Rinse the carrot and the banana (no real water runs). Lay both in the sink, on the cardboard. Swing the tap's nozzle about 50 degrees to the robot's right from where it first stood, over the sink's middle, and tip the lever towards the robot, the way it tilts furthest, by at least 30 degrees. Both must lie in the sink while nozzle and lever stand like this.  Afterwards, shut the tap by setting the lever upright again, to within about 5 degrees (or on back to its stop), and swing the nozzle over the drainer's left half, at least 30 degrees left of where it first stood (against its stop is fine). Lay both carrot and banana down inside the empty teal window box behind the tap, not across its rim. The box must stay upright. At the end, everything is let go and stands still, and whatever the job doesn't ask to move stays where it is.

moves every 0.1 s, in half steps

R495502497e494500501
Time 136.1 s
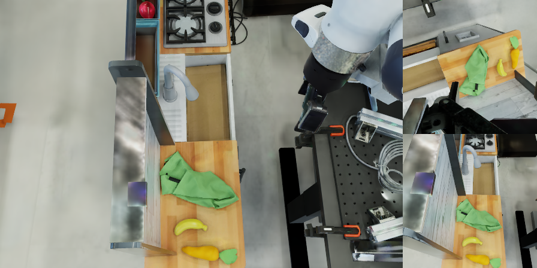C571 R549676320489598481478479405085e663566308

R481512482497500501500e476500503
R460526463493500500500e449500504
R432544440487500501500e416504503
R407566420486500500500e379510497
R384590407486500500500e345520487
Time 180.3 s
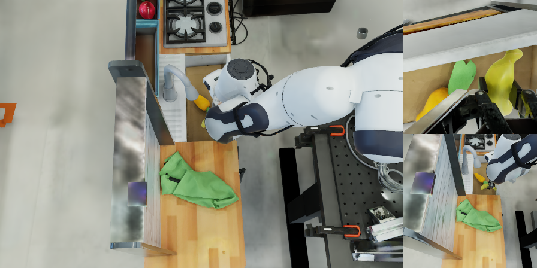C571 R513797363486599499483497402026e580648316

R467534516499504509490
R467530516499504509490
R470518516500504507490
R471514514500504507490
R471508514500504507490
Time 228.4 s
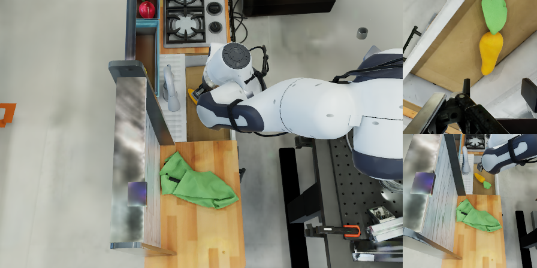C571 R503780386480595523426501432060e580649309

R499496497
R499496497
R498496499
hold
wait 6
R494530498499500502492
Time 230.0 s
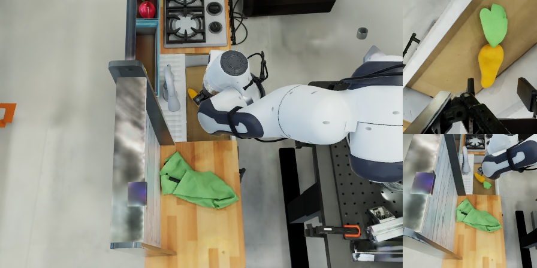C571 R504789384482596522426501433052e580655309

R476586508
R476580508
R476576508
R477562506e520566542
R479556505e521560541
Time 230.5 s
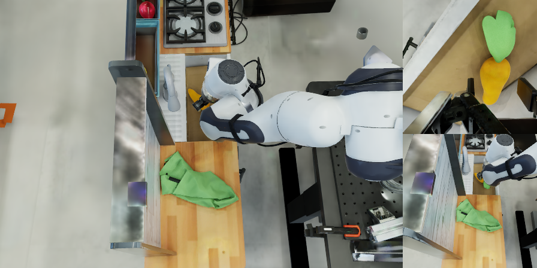C571 R504799384483596522426502433052e582666312

R478550504
R477544506502502508500
R478542507503502507500
R481542504503502507500
R482542502503500507500e522548532
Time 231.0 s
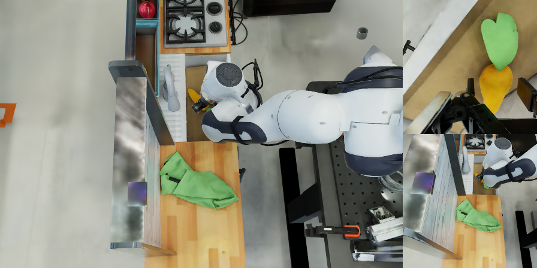C571 R503804384483596521425502434052e584670315

R482540505503500507500e521546533
R484536506502500508500
R483528508502500508500
R482522505502500508500
R482520502502500508500
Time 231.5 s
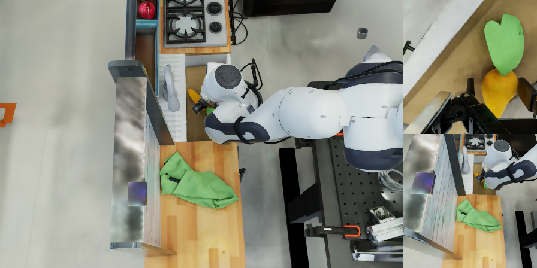C571 R503807385484596522425502433052e585673318

R483518500502500508500
R486518500500500507500
R487518501501500506500
R486516503501500506500
R486510503
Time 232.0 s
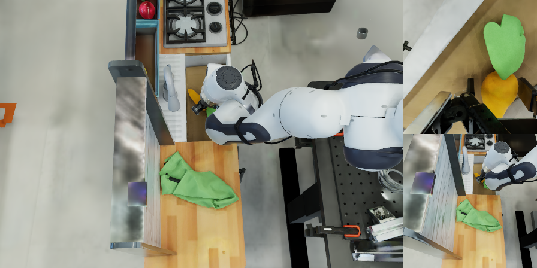C571 R503809385482596522425501434052e586675319

R487504498
R489498498
R494496498
R498496499
hold
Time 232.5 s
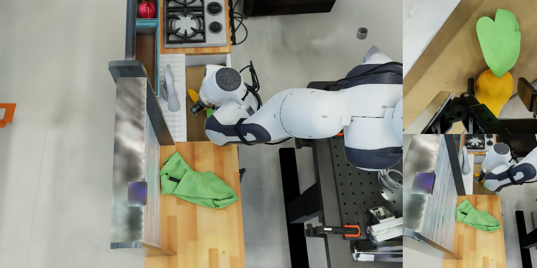C571 R500809385480595522425500433052e587677320

R504498501
R506500499
R506498499
R506498499
R506500499
R506498499
R506498499
R506500499
R506498499500500500460
R503498499500500500460
R501498498500500500460
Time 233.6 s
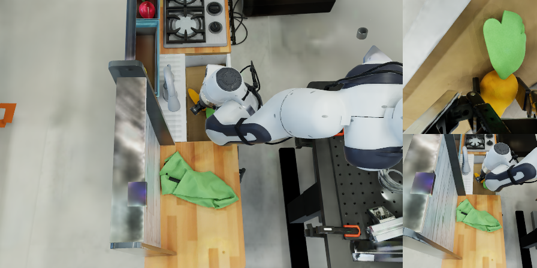C571 R501809385481596522425500434041e587677320

R499496497500500500460
R499496497500500500468
R499496497500500500470
R499496497500500500470
R498498499500500500470
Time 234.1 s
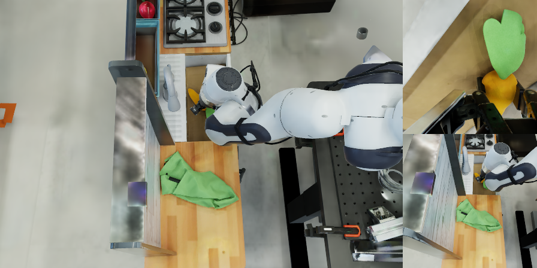C571 R501809385481596522425500434030e586676320

hold
hold
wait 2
R502462501
R504424501
R507380500
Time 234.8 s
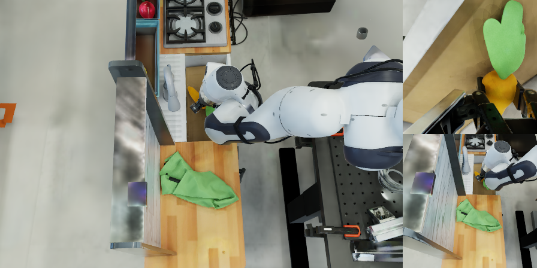C571 R501805386480595523425501434030e585671319

R511352495
R518338498494510505490
R528334502490518510490
R535342512489530517490
R540350520487536520490
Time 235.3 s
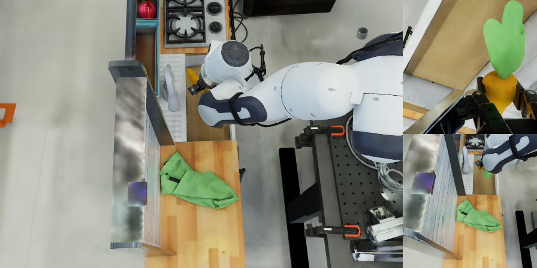C571 R500777388476594523419494442030e581645316

R540356527484540523490
R536358532483542525490
R527362538482542526490
R519366540481542528490
R503378538481542528490
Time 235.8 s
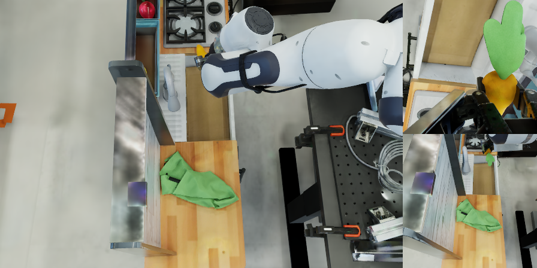C571 R504753394468592521409477465030e585623319

R490390539480544530490
R477406538480546530490
R465420537477548530490
R453432538475548529490
R443438538474546531490
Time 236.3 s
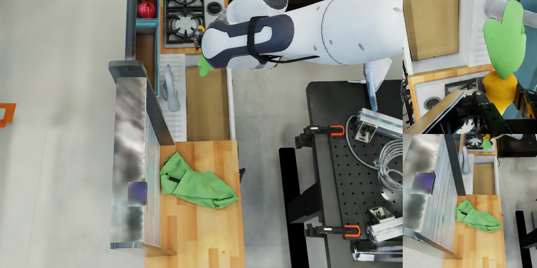C571 R501738398459589521409460493030e589614322

R430442542474546531490
R421444545473546533490
R408450546472544534490
R400454548472544534490
R389470543474540531490
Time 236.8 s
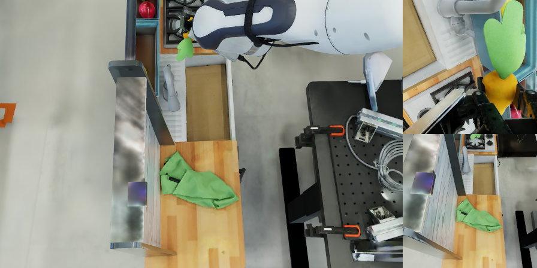C571 R489727402450584519419446522030e589614323

R380488537475534529490
R381502533480530525490
R380514527484524523490e465618512
R378520523487520520490
R374522521488518521490
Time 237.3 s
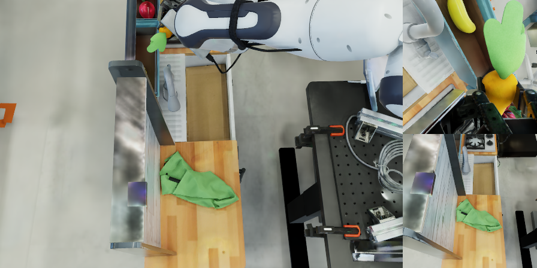C571 R473726403443580518430441541030e586625325

R398520518492514516490
R394520513494512515490
R392520509493512514490
R407516509494508513490
R420518504496504509490
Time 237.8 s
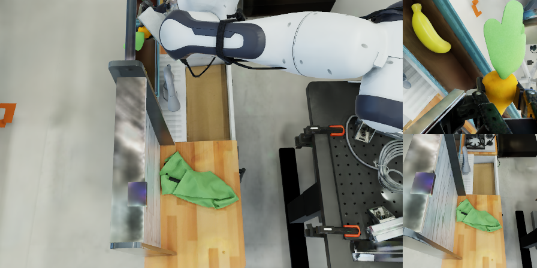C571 R458727403438577518439439550030e583640326

R435518504497502508490
R446514505497502508490
R455512506498500506490
R476536503500500500490
R490558500499498494490
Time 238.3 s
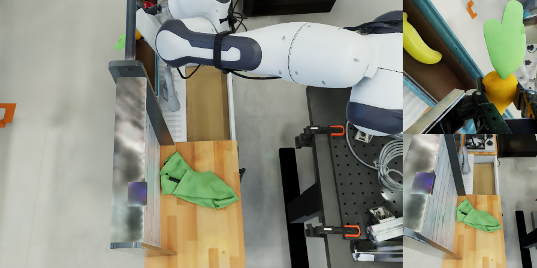C571 R453730404437576519441438552030e583650329

R496558499
R497560498
R495556497499498497490
R493550496
R491538496
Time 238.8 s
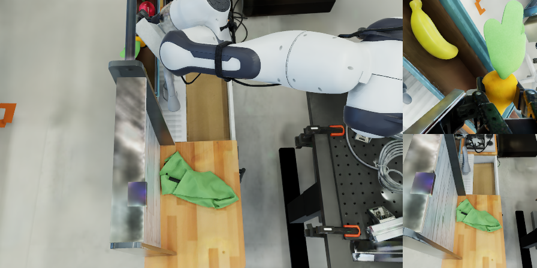C571 R455739404440578519439440552030e584656330

R491534496
R491530496
R491528496
R491528496
R489526495
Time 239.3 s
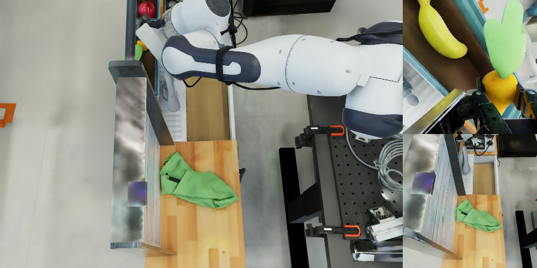C571 R456744403441578518438441552030e585660330

R491526496
R491524496
R488518497
R488512497
R487508498
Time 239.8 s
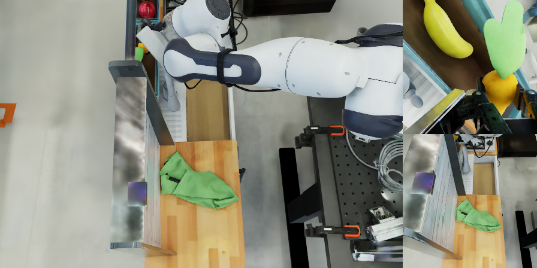C571 R457746403441578518438441552030e585662331

R487508498
R487506498
R488508497
R486506495
R484496492
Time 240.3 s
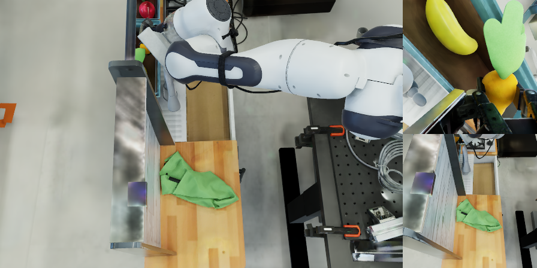C571 R458749404441579519438442553030e586665332

R481486489
R479480488
R483482489
R492488494
R498494499
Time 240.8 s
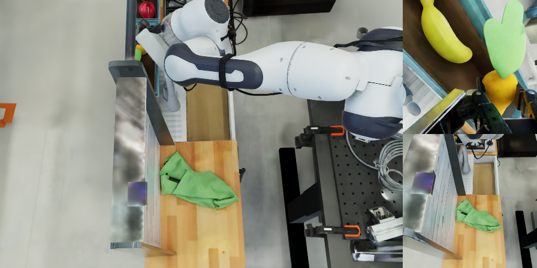C571 R455747403439577518439440551030e587667332

hold
hold
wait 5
R503498499501500498516
R503498499501500498516
R503498499501500498516
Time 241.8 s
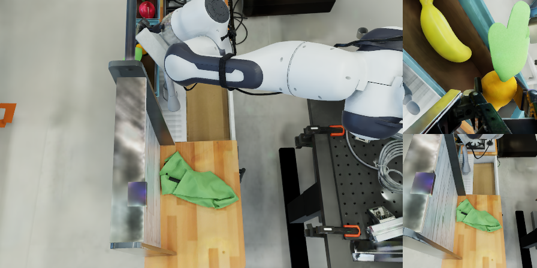C571 R455747403439577519439440551040e587667332

R501500498501500498510
R501500498
hold
hold
hold
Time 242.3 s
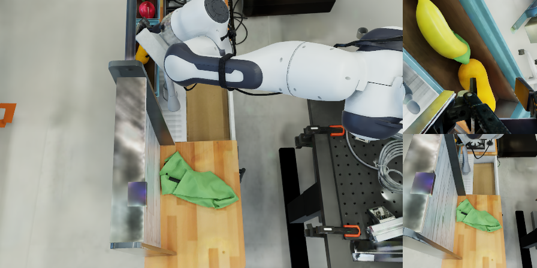C571 R455747403440577519439440551046e587667332

hold
hold
hold
hold
R503468502499500504500
R506436502498500506500
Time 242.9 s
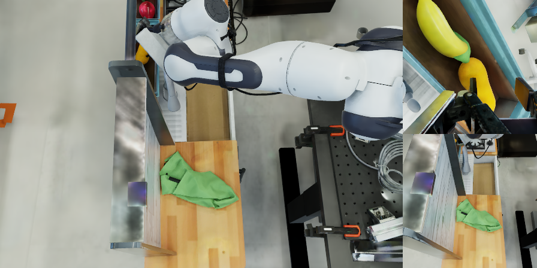C571 R455747403440578519438440551046e587666332

R517408500499498509500
R528394490499496509500
R564396483503492502538
R597402479508488496538
R623412475510484490536
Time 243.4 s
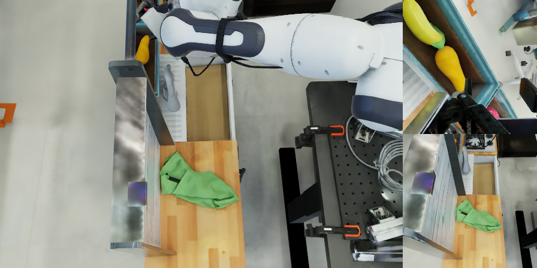C571 R460727406436574520439435545061e584640328

R637422472510484485528
R616452472506488487520
R578474473503494492511
R543488476
R520498485
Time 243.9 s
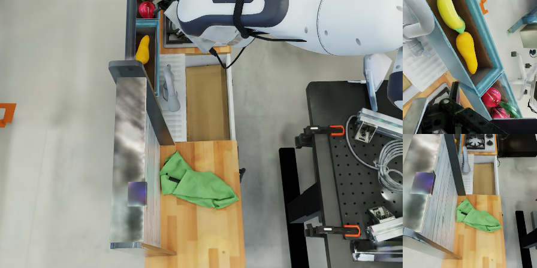C571 R475719403440578517431439540084e587618324

R509500494
R503496502
R500492507
R497490508
R494492508
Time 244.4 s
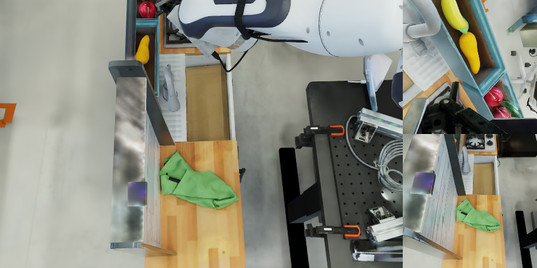C571 R477720402440578519432438539084e588617323

R496496507
R497498505
R498500503
R496502502
R494502501
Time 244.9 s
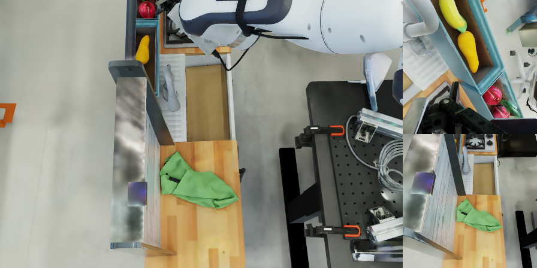C571 R477719403440578519432438539084e588617324

R494500501
R494500501
R496500502
R496500502
R496500502
R496502502
hold
R499504502
R499504502
R499504502
R499504502
R499504502
hold
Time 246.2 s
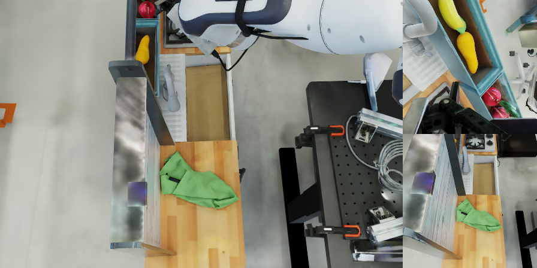C571 R476719403439577519432438539084e588617324

done
